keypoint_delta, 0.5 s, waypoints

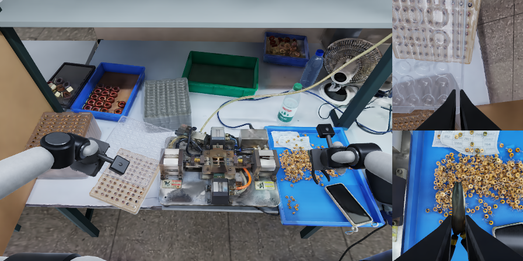R 406 726 446, -3 87 49, 100 1 6, 15. L -305 665 379, -13 99 10, -30 6 -95, 4. Camera 877, 0 78 62, 100 0 0

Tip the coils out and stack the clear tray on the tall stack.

R518547476518498506489498502 L426505512512502489503503482
